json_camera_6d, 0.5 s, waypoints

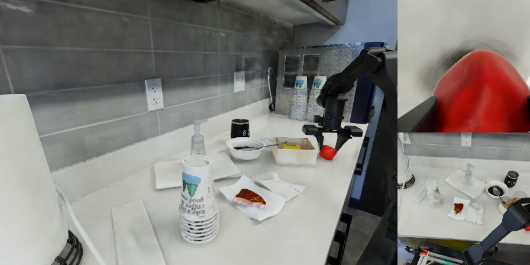R 497 63 802, 3 96 29, 98 4 -21, 45. Camera 367, -4 -95 -31
{"arm": {"position": [0.497, 0.063, 0.802], "rotation": [0.212, -0.290, 0.933, 0.977, 0.038, -0.210], "gripper": 0.045}}

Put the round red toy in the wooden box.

{"arm": {"position": [0.487, -0.011, 0.779], "rotation": [0.212, -0.300, 0.930, 0.977, 0.036, -0.211], "gripper": 0.035}}
